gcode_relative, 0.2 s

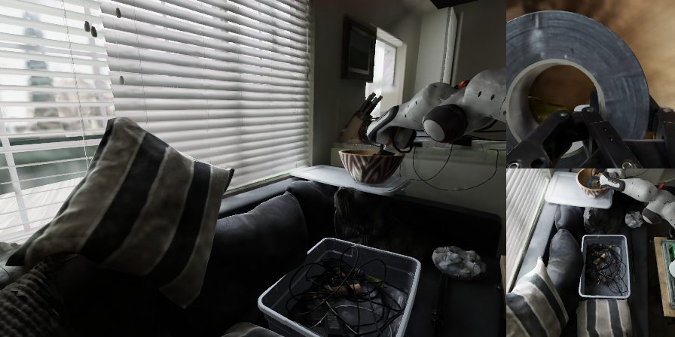R 595 -707 120, 42 -44 -80, -51 -84 20, 43. Camera 211 690 392, 66 -72 -21, -74 -67 -3

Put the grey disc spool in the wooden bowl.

G91 G1 X0.7 Y-0.1 Z0.0 A0.0 B-0.2 C0.0 S9.0
